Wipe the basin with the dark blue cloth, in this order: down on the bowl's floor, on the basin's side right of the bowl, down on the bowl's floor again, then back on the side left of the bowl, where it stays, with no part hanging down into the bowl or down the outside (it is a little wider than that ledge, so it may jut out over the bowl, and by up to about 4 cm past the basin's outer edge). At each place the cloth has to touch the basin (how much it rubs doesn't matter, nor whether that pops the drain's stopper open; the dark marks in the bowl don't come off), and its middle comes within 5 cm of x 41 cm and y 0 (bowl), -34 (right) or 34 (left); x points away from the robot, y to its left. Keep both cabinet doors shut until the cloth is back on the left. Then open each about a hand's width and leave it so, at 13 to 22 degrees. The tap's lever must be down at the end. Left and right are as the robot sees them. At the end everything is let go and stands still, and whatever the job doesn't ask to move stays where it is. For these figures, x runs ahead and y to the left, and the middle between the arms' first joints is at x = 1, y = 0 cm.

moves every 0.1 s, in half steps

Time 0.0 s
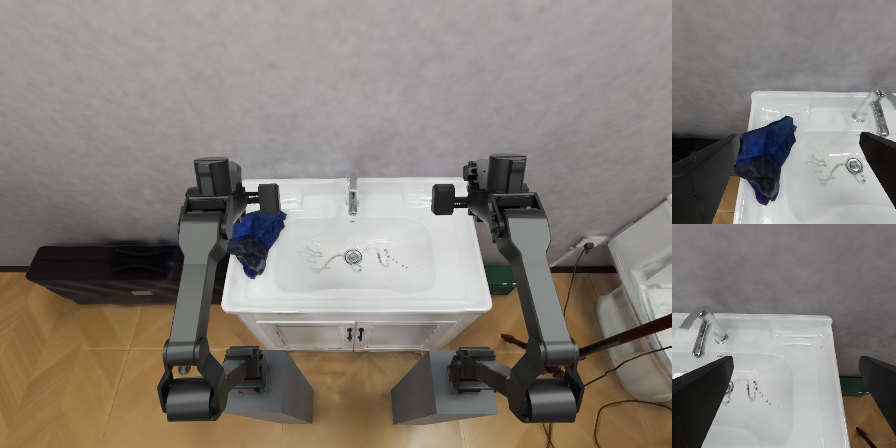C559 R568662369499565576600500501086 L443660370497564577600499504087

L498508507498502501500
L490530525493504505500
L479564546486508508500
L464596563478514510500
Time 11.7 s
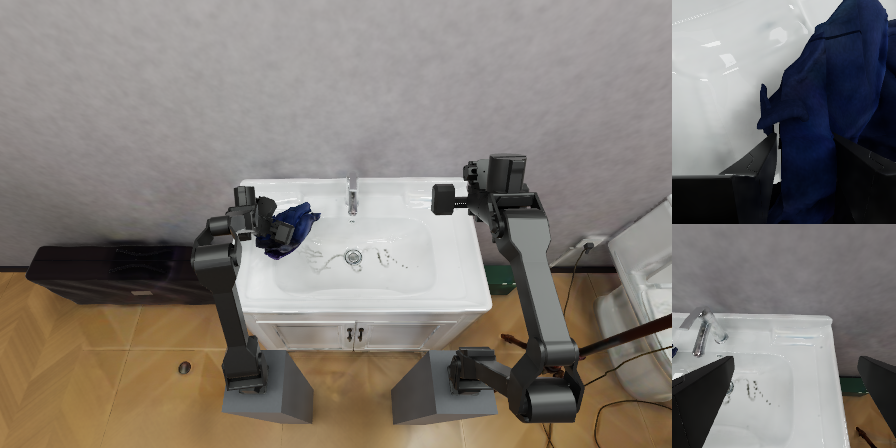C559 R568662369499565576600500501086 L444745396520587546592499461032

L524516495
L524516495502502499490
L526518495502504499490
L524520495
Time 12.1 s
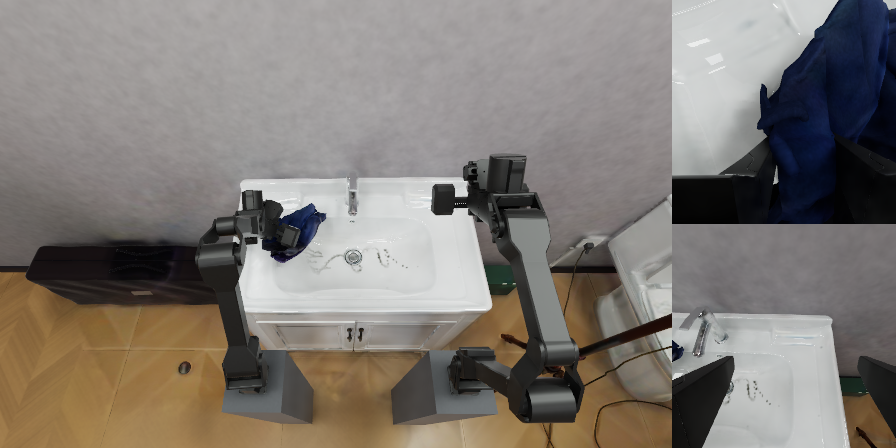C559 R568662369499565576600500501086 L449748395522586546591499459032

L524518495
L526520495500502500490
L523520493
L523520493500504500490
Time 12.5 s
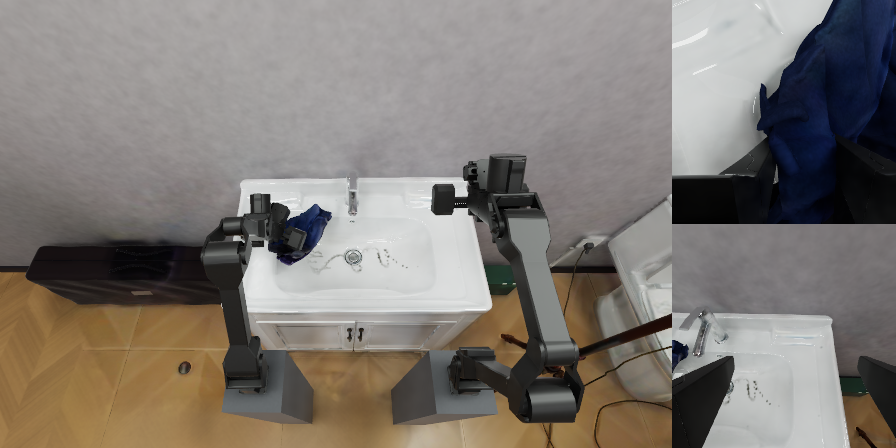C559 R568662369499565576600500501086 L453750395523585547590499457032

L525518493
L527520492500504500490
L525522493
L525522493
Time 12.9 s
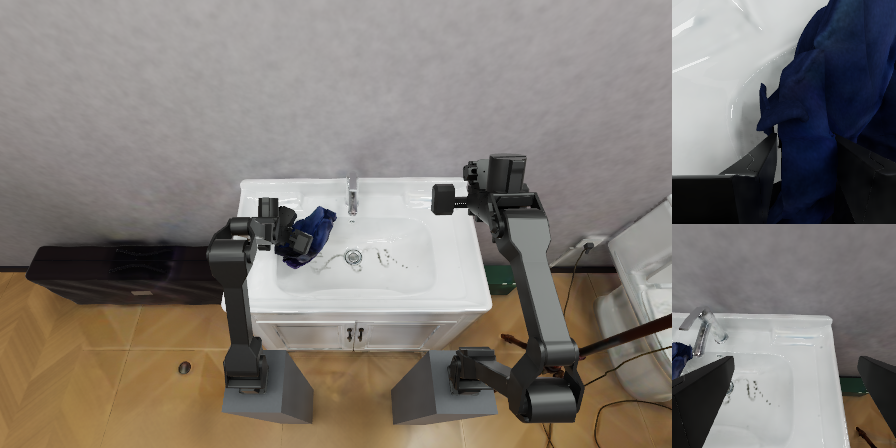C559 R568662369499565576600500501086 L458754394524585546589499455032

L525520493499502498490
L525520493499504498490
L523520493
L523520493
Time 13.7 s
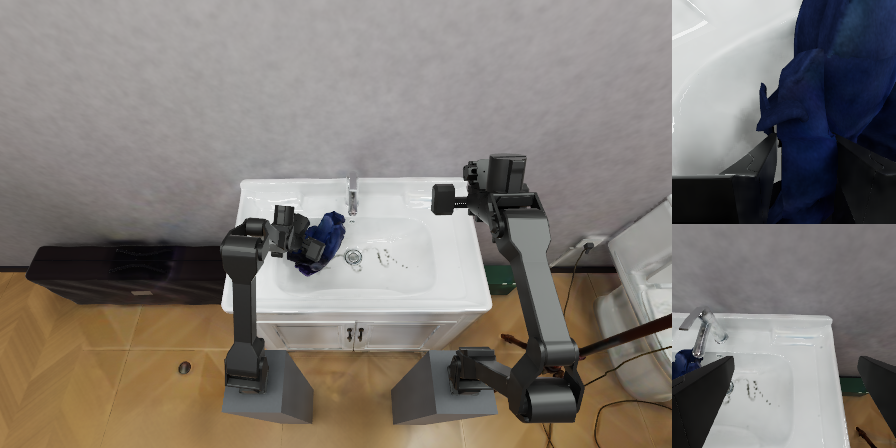C559 R568662369499565576600500501086 L468761391526585545588498452032

L524518495502504499490
L522518496
L523518493
L514510497
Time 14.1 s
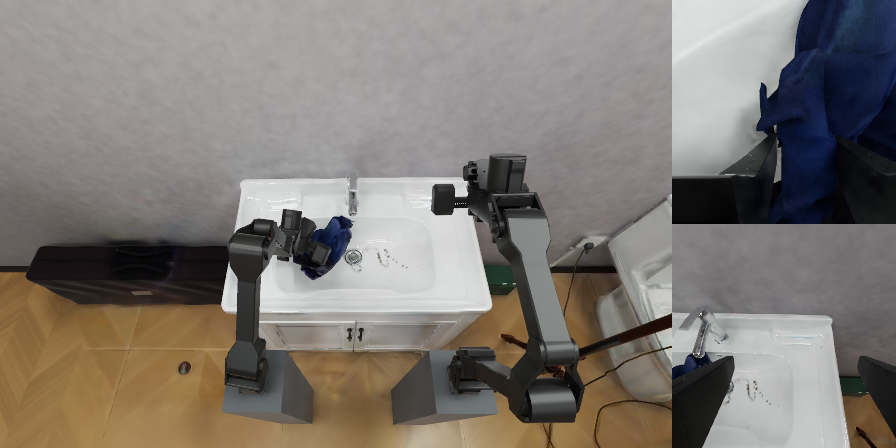C559 R568662369499565576600500501086 L473764390528585545587498450032

L516512496500502500490
L518516496
L524518495502504499490
L526518495
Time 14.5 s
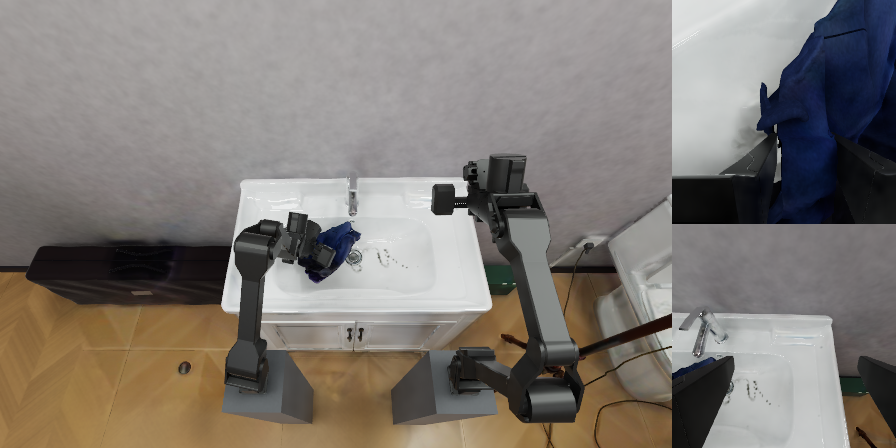C559 R568662369499565576600500501086 L477767389528584546586499449032

L524518495
L523518493500502500490
L524518495
L524518495500504500490
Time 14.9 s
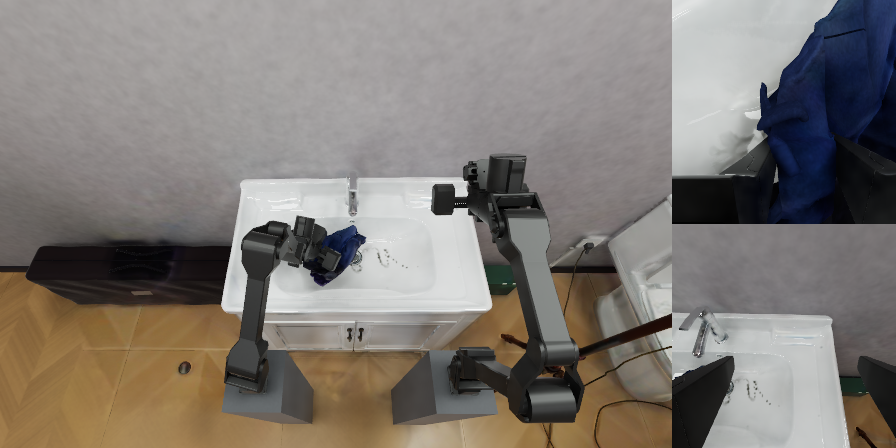C559 R568662369499565576600500501086 L481770388529584545585499448032

L516512496
L514510497
L516512496502502499490
L518514497
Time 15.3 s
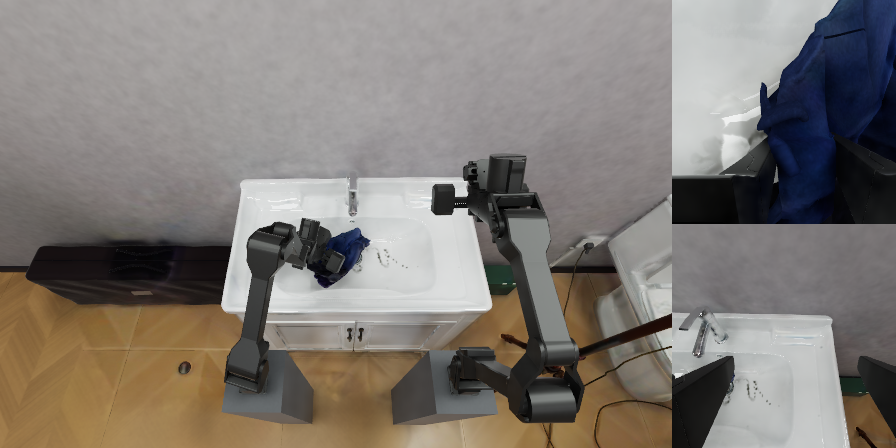C559 R568662369499565576600500501086 L485772387530584545584499446032

L516512496
L514512497
L512510498500502500490
L512510498
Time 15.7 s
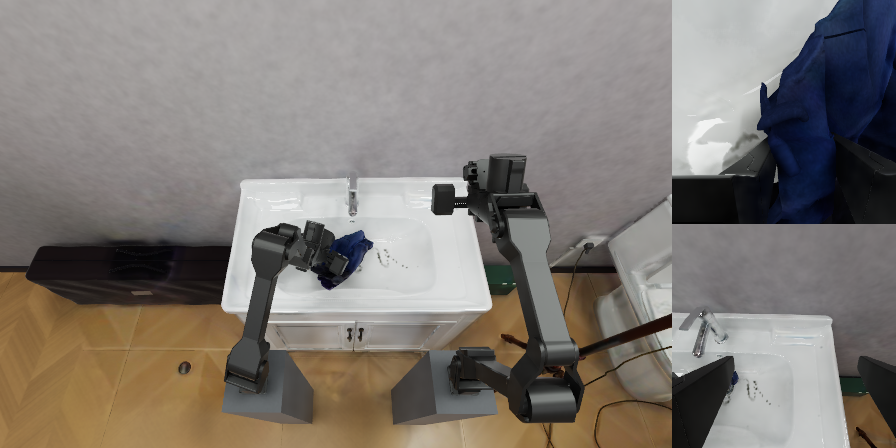C559 R568662369499565576600500501086 L487774387530584545584499446032

L510508498
L510506498
L508506499
L506506500502502499490
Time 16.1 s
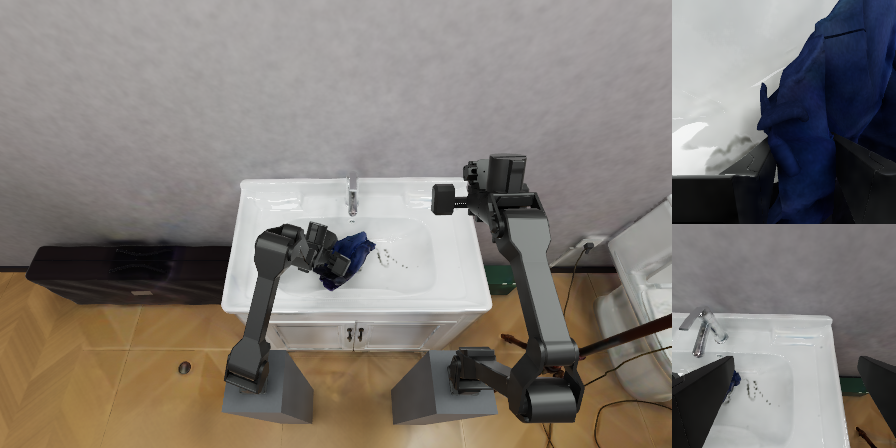C559 R568662369499565576600500501086 L489776386531584545584499445032

L507506497
L507508497
L507508497
L508506499
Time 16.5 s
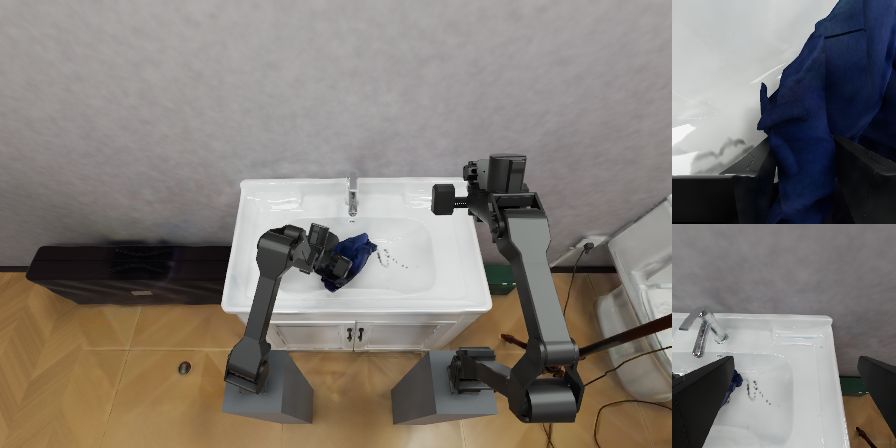C559 R568662369499565576600500501086 L490777386531584545583499444032

L508506499
L508506499
L507506497
L506506500500502500490
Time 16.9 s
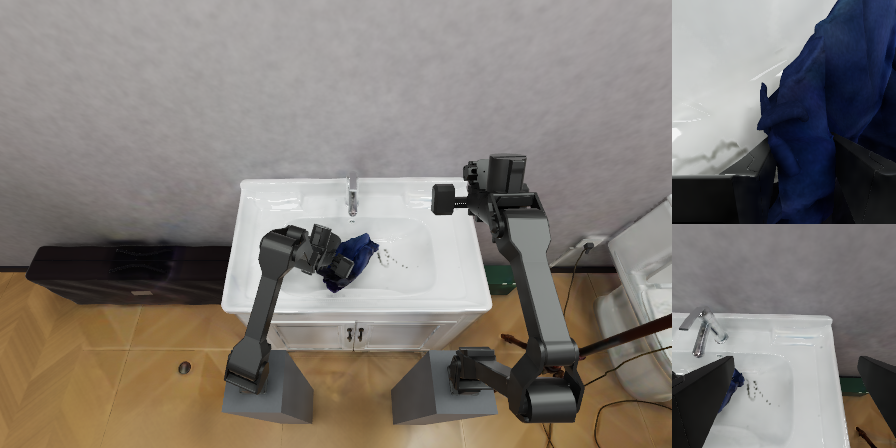C559 R568662369499565576600500501086 L492778386532583545583499444032

L504504500
hold
hold
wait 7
L499506498
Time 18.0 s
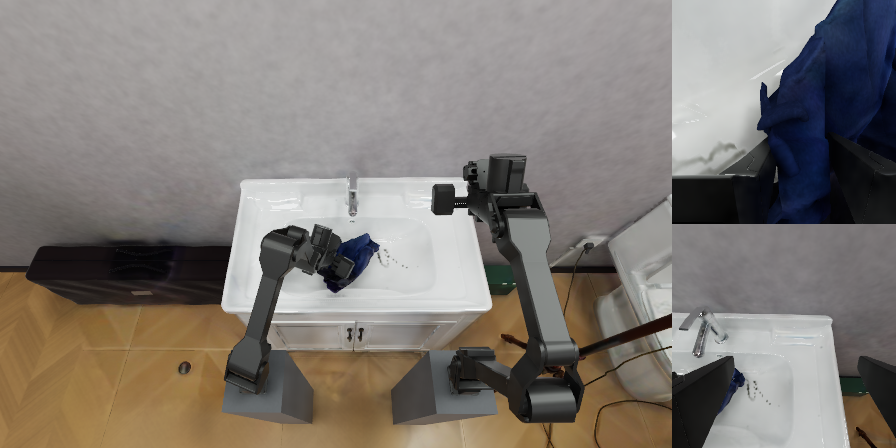C559 R568662369499565576600500501086 L492778386532583545583499444032

L499508498
L500510500
L500508500
L500500500
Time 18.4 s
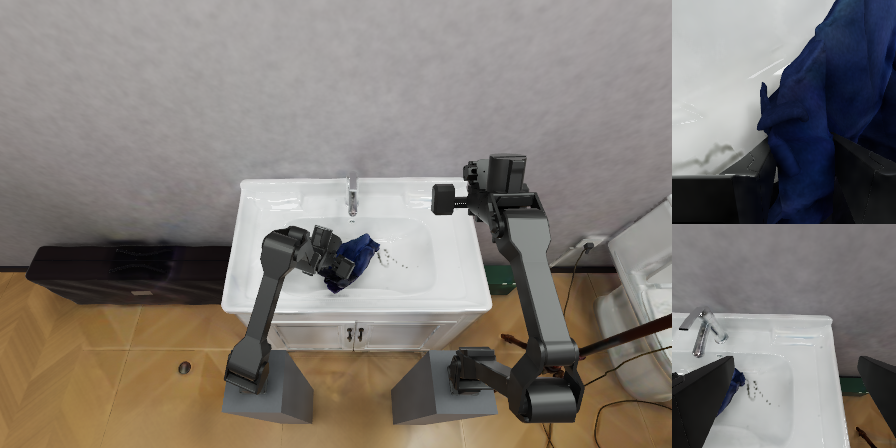C559 R568662369499565576600500501086 L493779386532583545583498444032

L500500500
hold
hold
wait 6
L512504498
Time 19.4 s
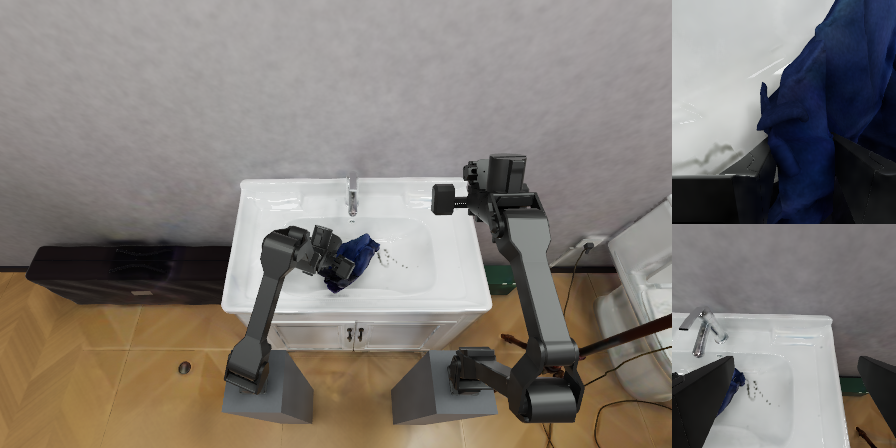C559 R568662369499565576600500501086 L493779386532583545583498444032

L524506495
L529502498
L528502494
L528502496
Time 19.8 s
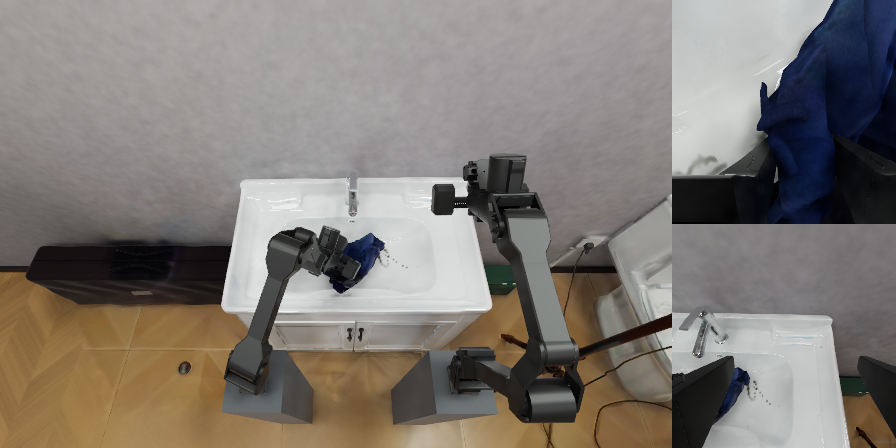C559 R568662369499565576600500501086 L498780386532583546583499444032

L530502495
L530484489501500497490
L532466482
L545440472503498497490
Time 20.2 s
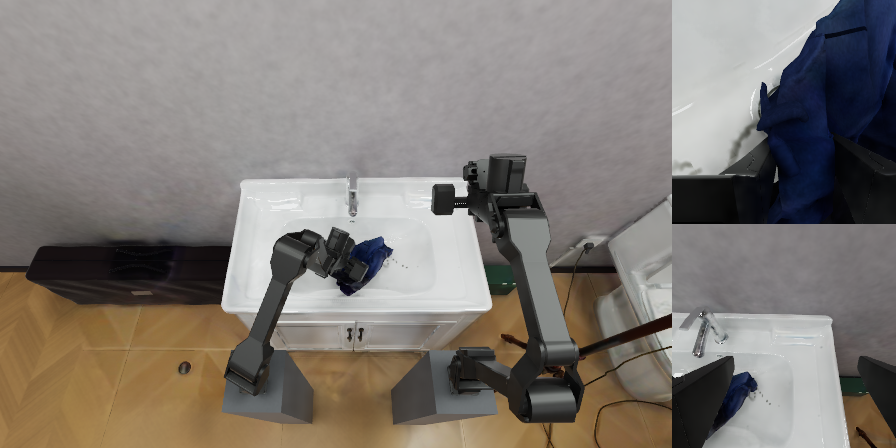C559 R568662369499565576600500501086 L505776383533583545583498444032

L556422473507498495490
L560414471507498495490
L559416469507500495490
L565420480507498497490
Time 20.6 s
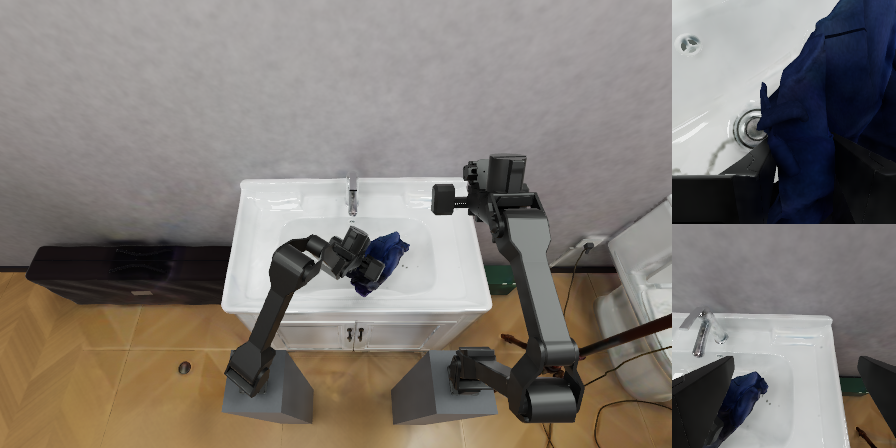C559 R568662369499565576600500501086 L517760377534580549583499444032

L574428487507498497490
L580428498507498495490
L582430501507498495490
L585432504507498495490
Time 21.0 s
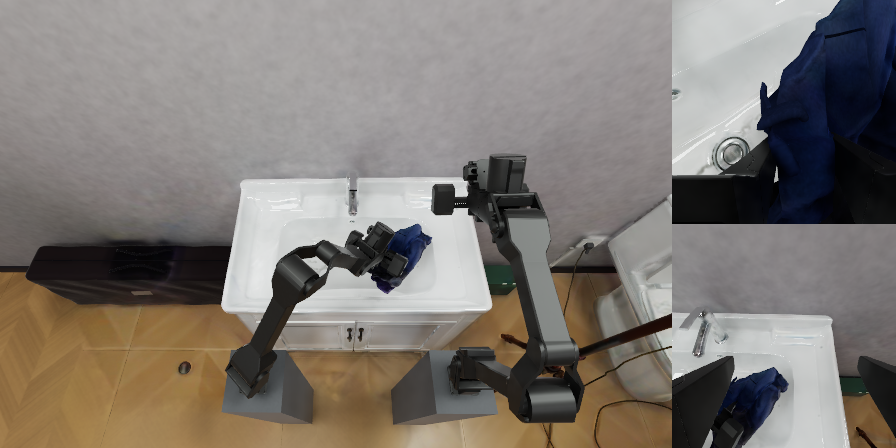C559 R568662369499565576600500501086 L532747377535577553584500445032

L586434506507498495490
L586434508507500495490
L586440508507498495490
L589440509507498495490
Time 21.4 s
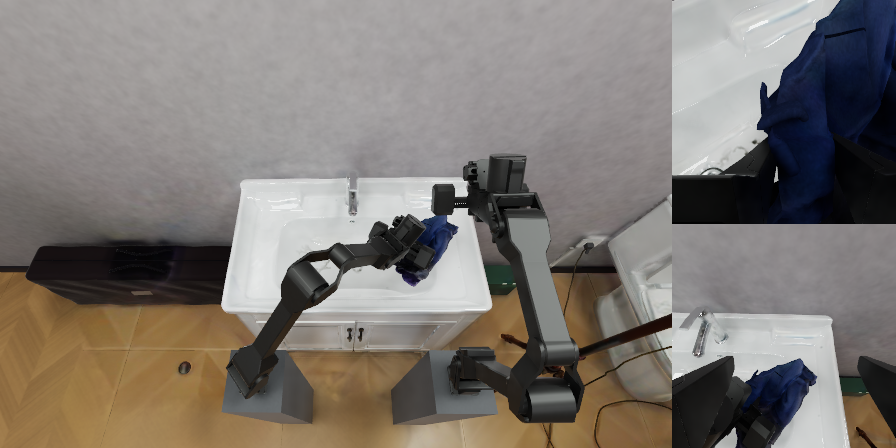C559 R568662369499565576600500501086 L550735378536574557584500446032

L587440510505498496490
L552462506
L516486503
hold
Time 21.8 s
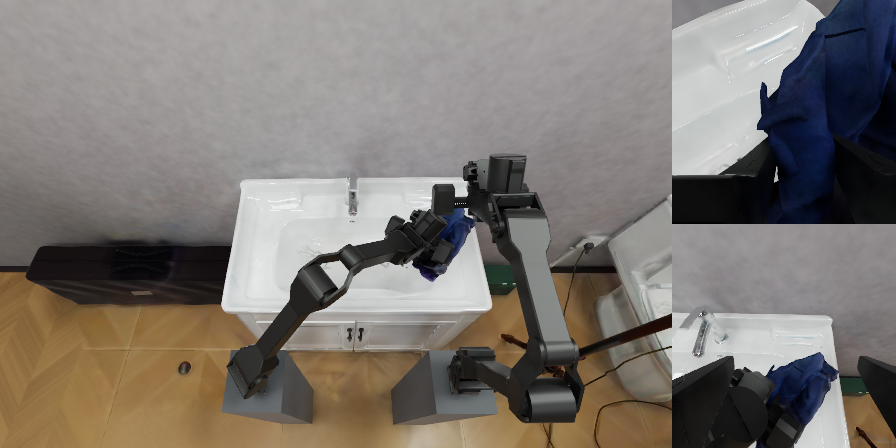C559 R568662369499565576600500501086 L559729379537572558584500446032

hold
hold
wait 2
L508502504
L524514508
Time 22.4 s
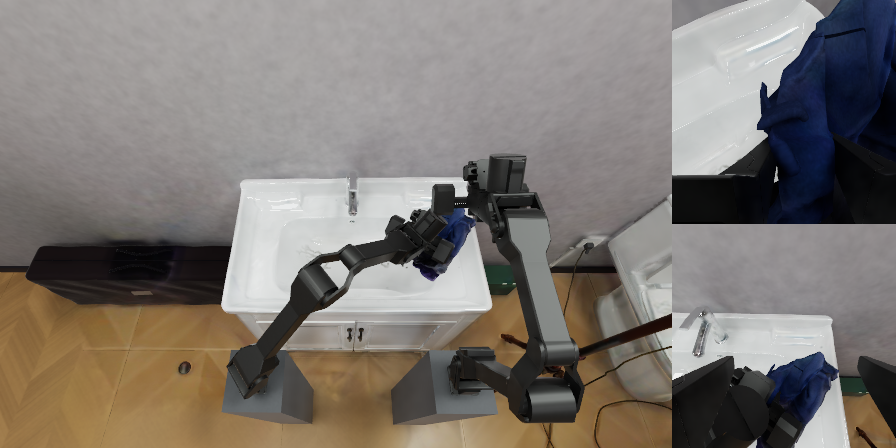C559 R568662369499565576600500501086 L560729380537572559584500446032

L544534514502502499490
L559548516
L566560516
L565562514502502499490
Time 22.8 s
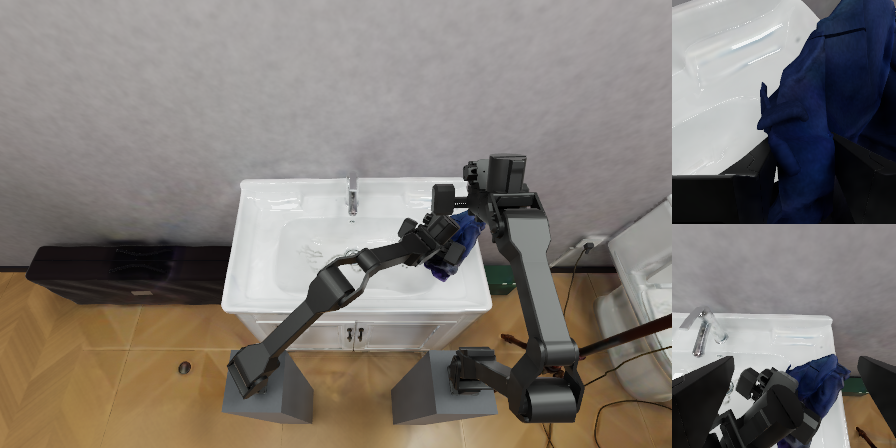C559 R568662369499565576600500501086 L571739383538571559584500446032

L555562509
L542552503
L525534499
L511514500
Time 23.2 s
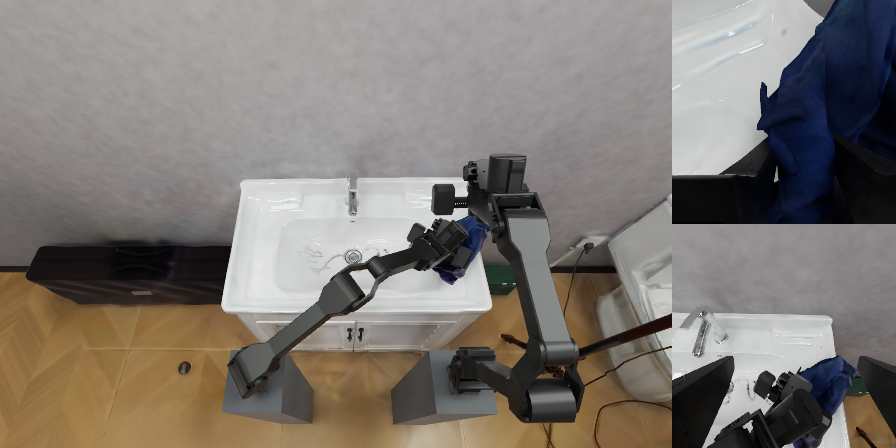C559 R568662369499565576600500501086 L578747384538570560584501446032

L504506499
L499506498
L500506496
L500506496
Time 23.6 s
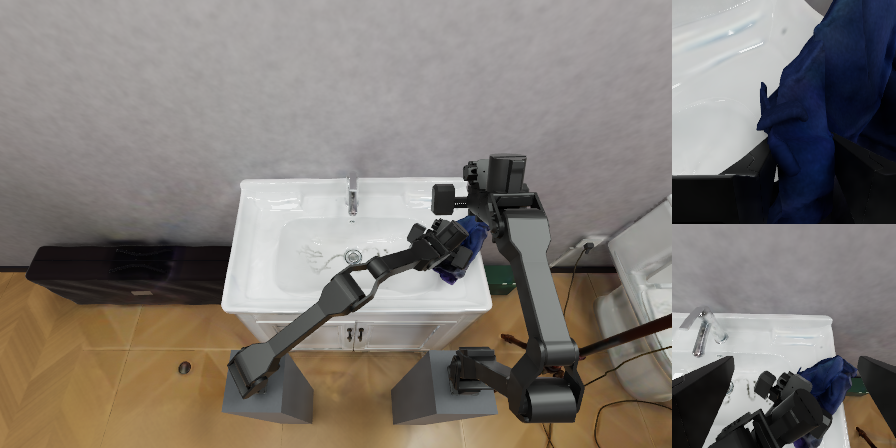C559 R568662369499565576600500501086 L578747384538570560584501446032

L499504498
hold
hold
L501504497
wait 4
L498500488
L495502476
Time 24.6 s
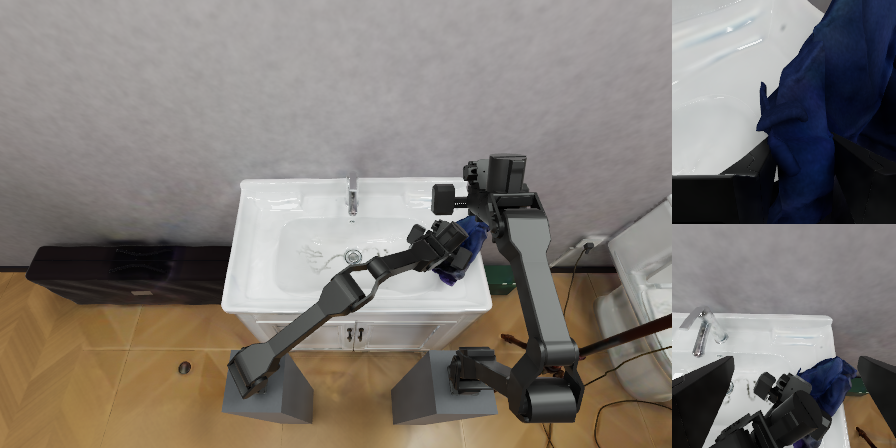C559 R568662369499565576600500501086 L578748383538571560584501446032

L497502469
L498500471
L494500472
L494500472
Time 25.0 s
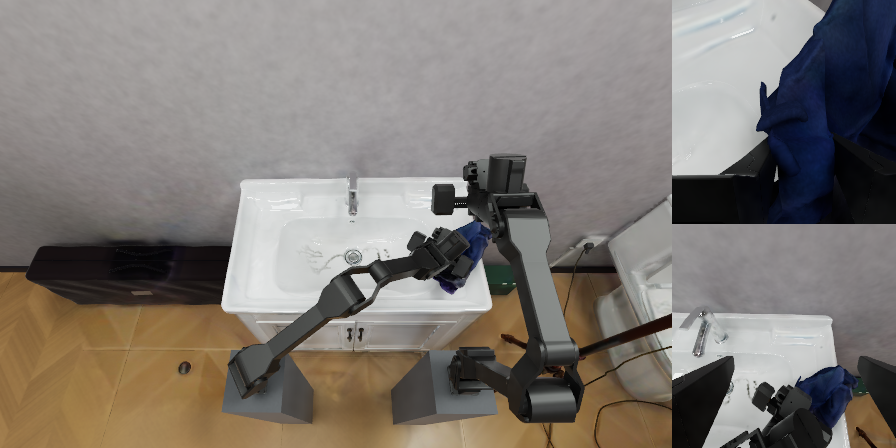C559 R568662369499565576600500501086 L577748377538571559584501445032

L479484478
L463466488500498500490
L438444489498494501490
L422424491498492501490
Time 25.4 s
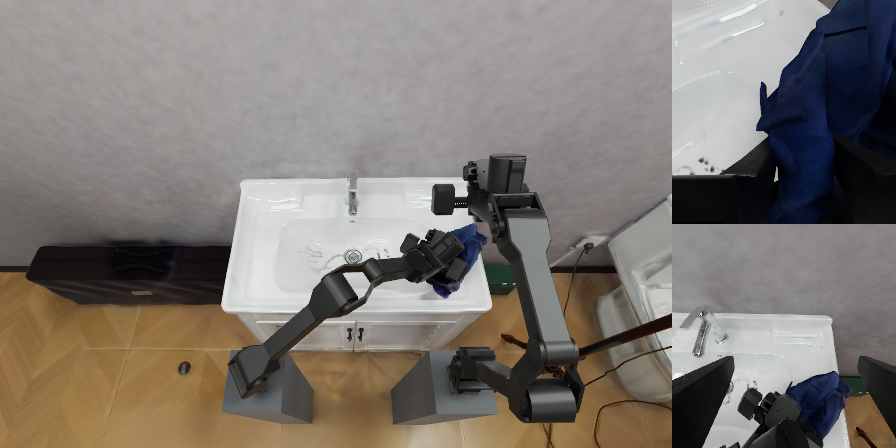C559 R568662369499565576600500501086 L569741372537572558584501446032

L414418487498492501490
L414418487498492501490
L450448491
L483480500
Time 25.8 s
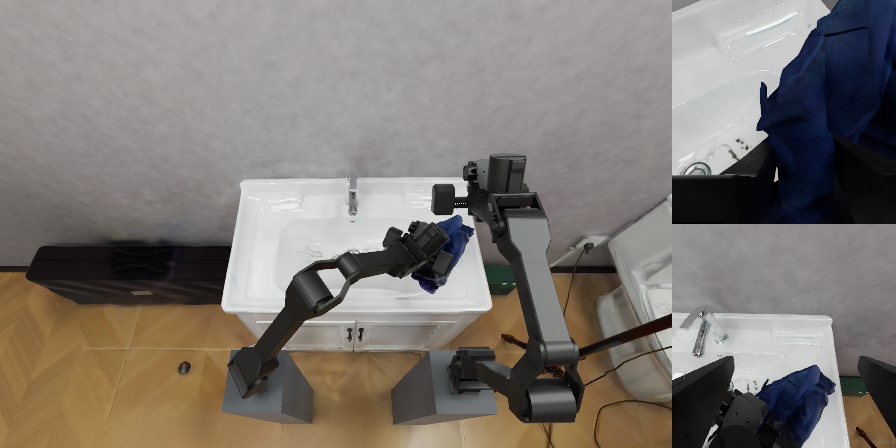C559 R568662369499565576600500501086 L557729370534573559586500449032

hold
L497496503
L499494503
L498496505
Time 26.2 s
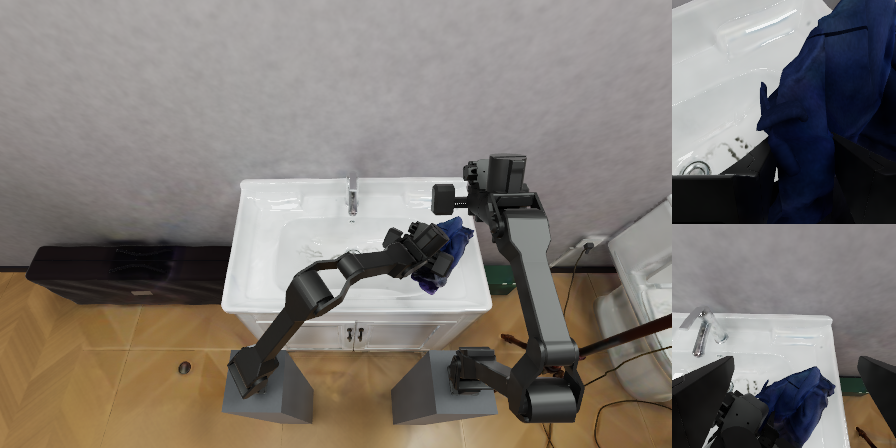C559 R568662369499565576600500501086 L556729370534574558586500449032

L501494504
hold
hold
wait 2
L494508507
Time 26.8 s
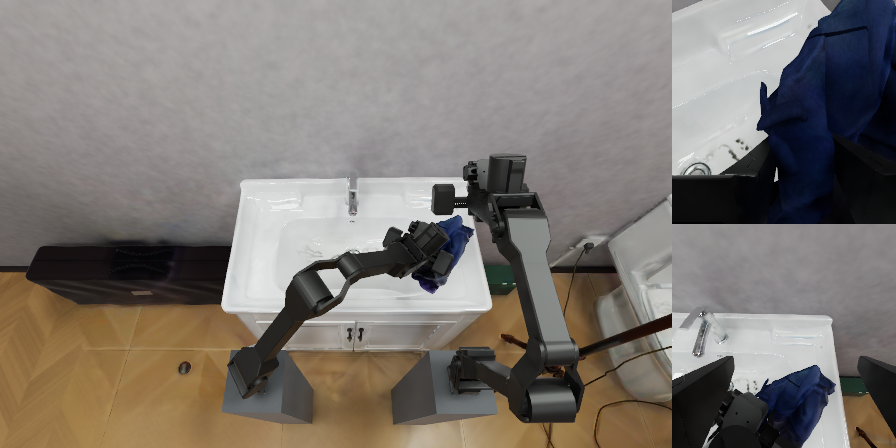C559 R568662369499565576600500501086 L556729370534573559586500449032

L474538521498500501490
L443576541495500504490
L413610554494500507490
L388630555494498507490
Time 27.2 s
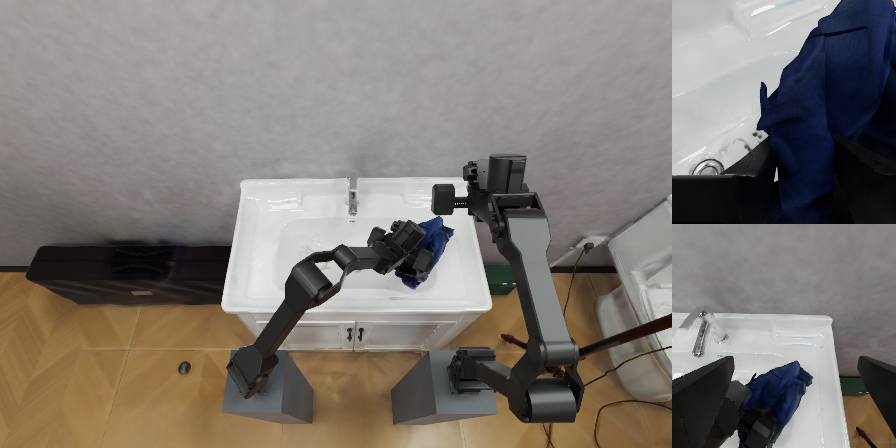C559 R568662369499565576600500501086 L544744379533575557587500450032

L370636547493498505490
L358632532491500505490
L356620514493500505490
L367602499494500502490
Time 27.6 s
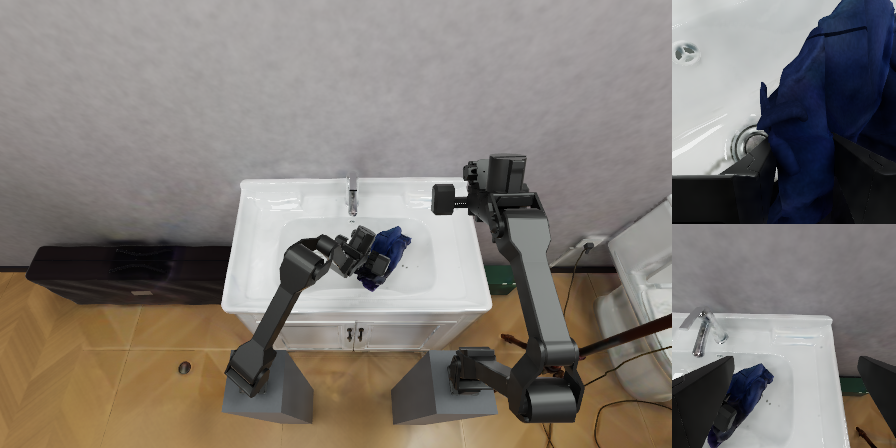C559 R568662369499565576600500501086 L515769384530578554587501451032

L386582487
L413560484496500500490
L448536486
L479516491
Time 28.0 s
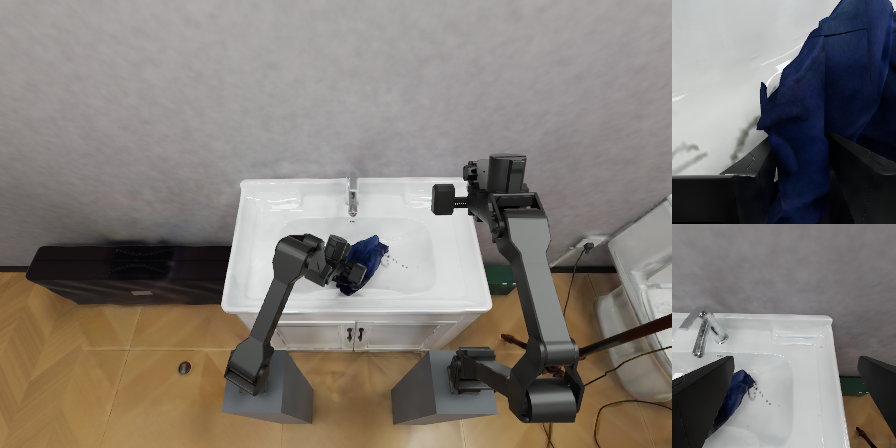C559 R568662369499565576600500501086 L501778382530579553588499452032

L498506494
L500504494
L499504496
L496504495
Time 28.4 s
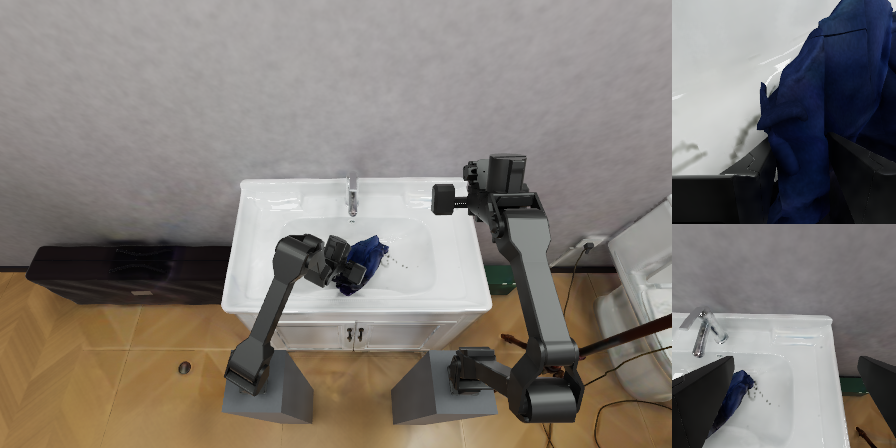C559 R568662369499565576600500501086 L501778382530579553587499451032

L499502496
L499504496
hold
hold
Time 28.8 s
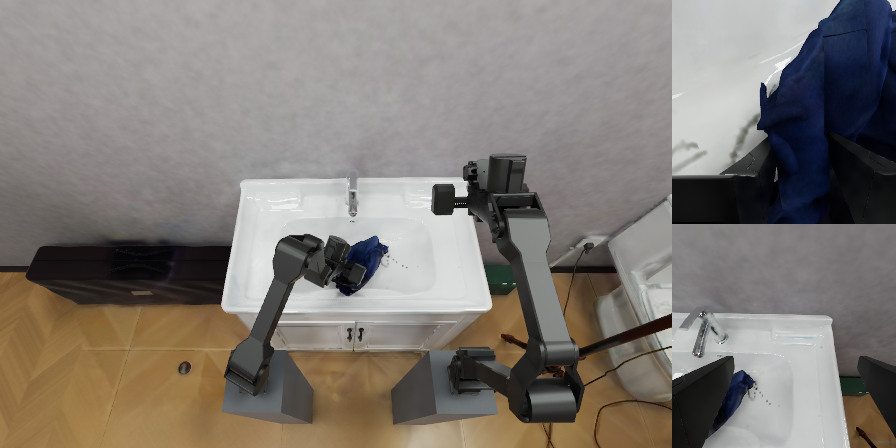C559 R568662369499565576600500501086 L501779382530579553587499451032

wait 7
L488502502
L479506506
L481506505
L480504503
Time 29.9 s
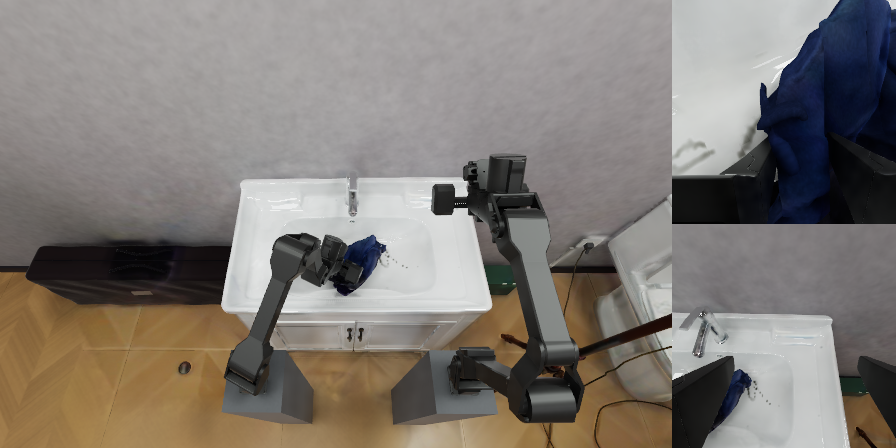C559 R568662369499565576600500501086 L498779382531579553587498451032

L474504505
L469504508
L468504506
L460486502499496503490
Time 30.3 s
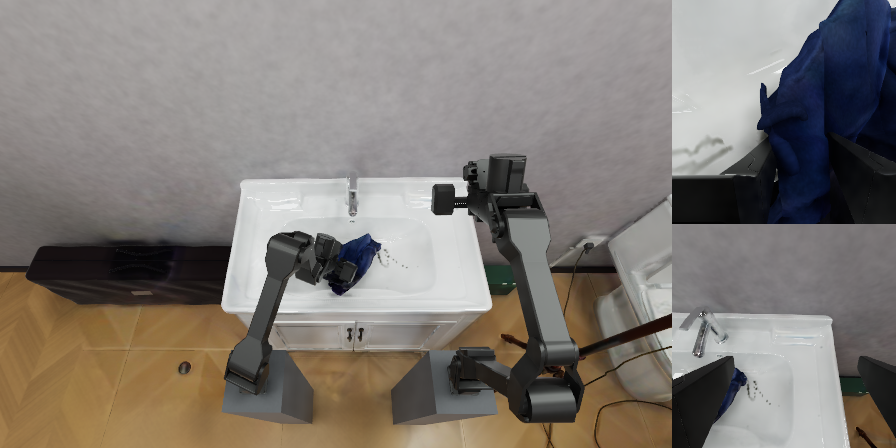C559 R568662369499565576600500501086 L493779384532579553587498451032

L456466497497494503490
L443444496495492504490
L435424499496490501490
L429416499496490501490
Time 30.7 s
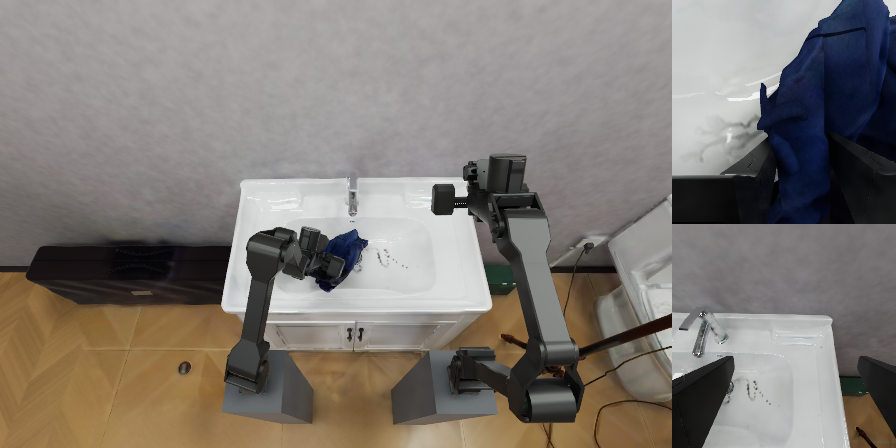C559 R568662369499565576600500501086 L481767383526581552590499457032

L426418498496490501490
L422422497496490501490
L420426498496490501490
L415430500496490501490
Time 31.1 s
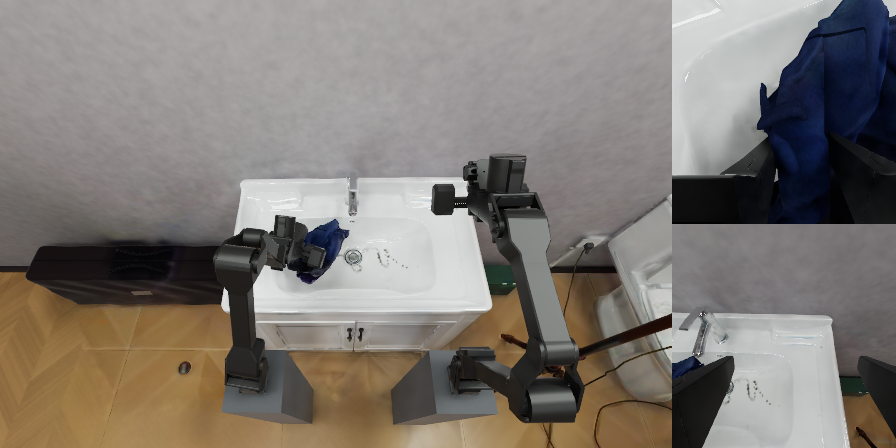C559 R568662369499565576600500501086 L465752382522583551593498463031

L413434501496488501490
L411436502497488503490
L411436502497490503490
L411434502496490501490
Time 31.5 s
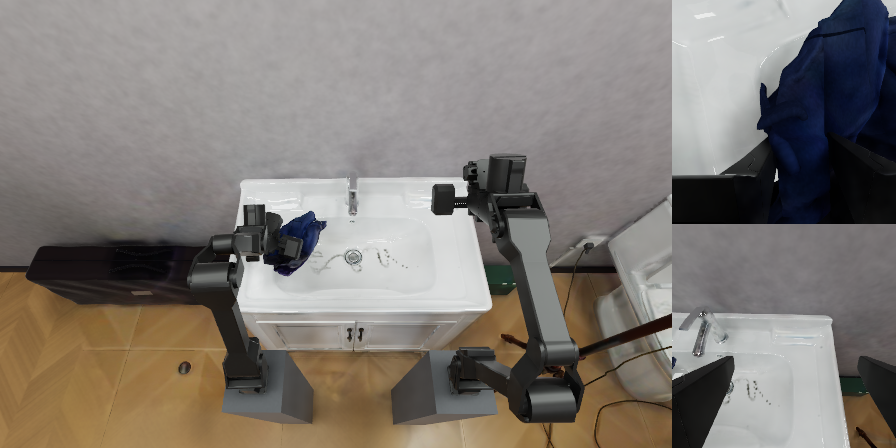C559 R568662369499565576600500501086 L447740382516585549596499470031

L411434502496490501490
L413434501496490501490
L411434502496490501490
L445458501499494503490
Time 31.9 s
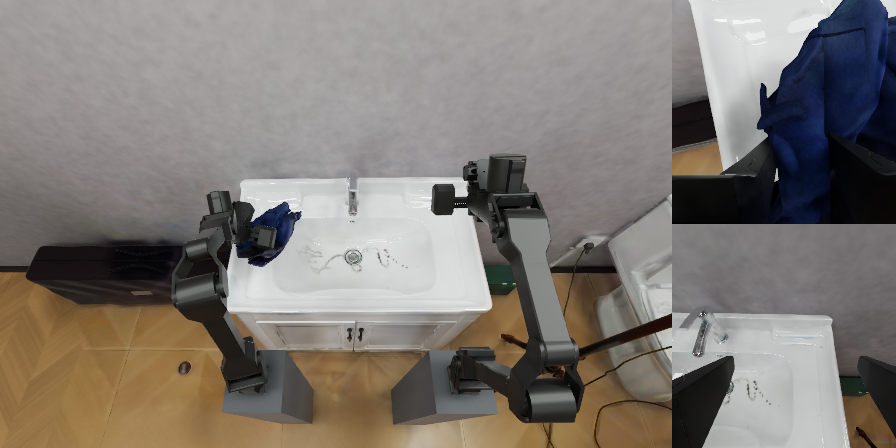C559 R568662369499565576600500501086 L430728381512587547597499477031

L482484503
hold
hold
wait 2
L478518504500496500490
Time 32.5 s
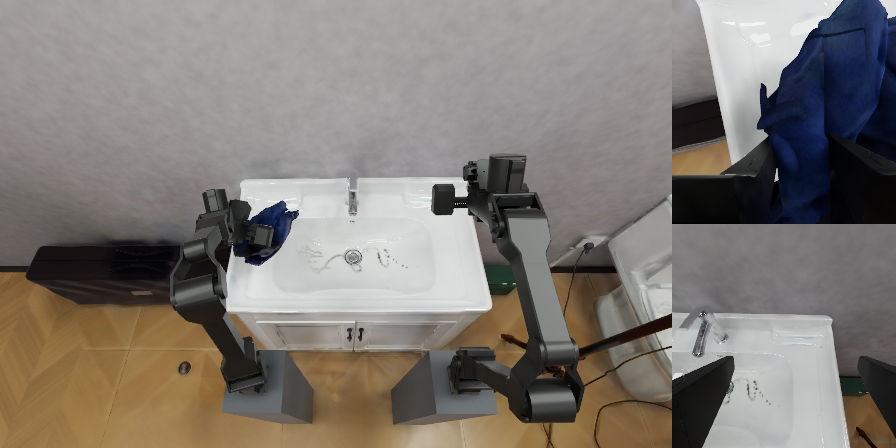C559 R568662369499565576600500501086 L429728382512587548597499477031

L430562507498492501490
L394598502498488501490
L408588494498490501490
L456542495
